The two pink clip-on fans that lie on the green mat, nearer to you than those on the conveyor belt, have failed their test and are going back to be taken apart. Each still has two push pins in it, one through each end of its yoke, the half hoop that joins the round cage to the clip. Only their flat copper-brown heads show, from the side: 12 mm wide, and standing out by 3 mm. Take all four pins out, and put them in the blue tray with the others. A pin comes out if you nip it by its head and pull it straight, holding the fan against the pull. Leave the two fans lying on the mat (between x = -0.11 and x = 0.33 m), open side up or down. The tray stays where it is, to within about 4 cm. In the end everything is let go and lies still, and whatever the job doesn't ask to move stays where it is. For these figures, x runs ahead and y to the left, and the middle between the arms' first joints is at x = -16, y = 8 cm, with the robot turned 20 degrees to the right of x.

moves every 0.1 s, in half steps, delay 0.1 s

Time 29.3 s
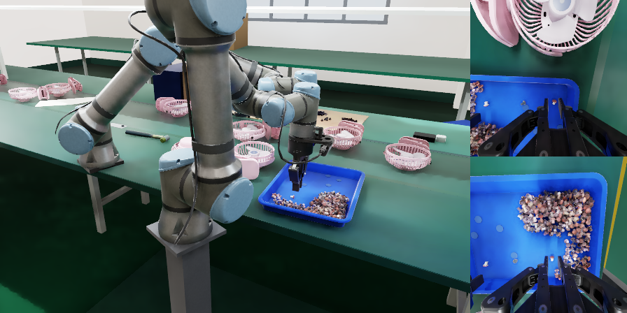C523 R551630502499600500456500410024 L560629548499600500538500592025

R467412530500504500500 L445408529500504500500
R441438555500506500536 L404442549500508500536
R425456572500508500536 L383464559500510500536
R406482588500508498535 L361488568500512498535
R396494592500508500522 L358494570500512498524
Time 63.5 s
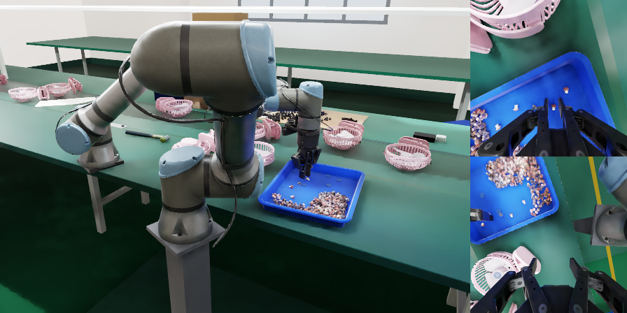C523 R501613517500600500427500432074 L564642538500600500577500563025

L500458500
L500418500500500500536
L498390502500500500536
L489384506500500500535
L481398512498500498523
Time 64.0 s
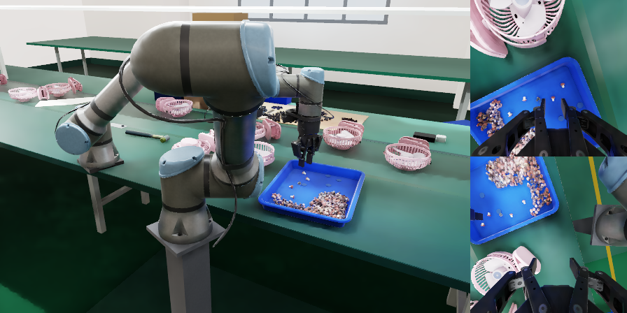C523 R501613517500600500427500432074 L563628538499600500577501563043

L481428514498500498511
L483450515
L490478508
L495488505
hold
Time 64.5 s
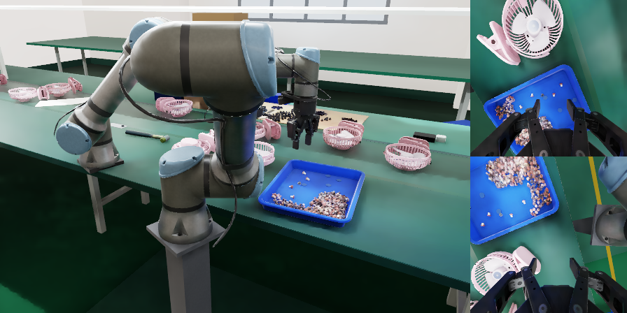C523 R501613517500600500427500432074 L560615540500600499577500563060

hold
hold
hold
hold
hold
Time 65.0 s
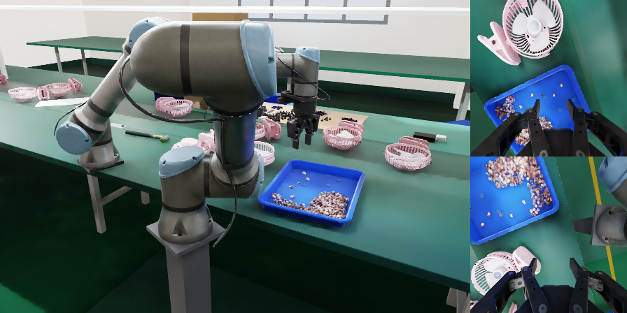C523 R501613517500600500427500432074 L560615540500600499577500563060

hold
hold
hold
hold
hold
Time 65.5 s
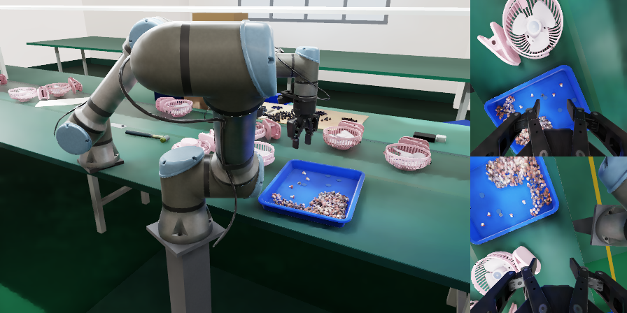C523 R501613517500600500427500432074 L560615540500600499577500563060

hold
hold
hold
hold
hold
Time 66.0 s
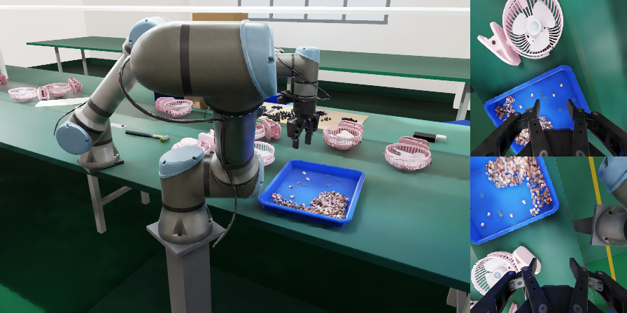C523 R501613517500600500427500432074 L560615540500600499577500563060

done
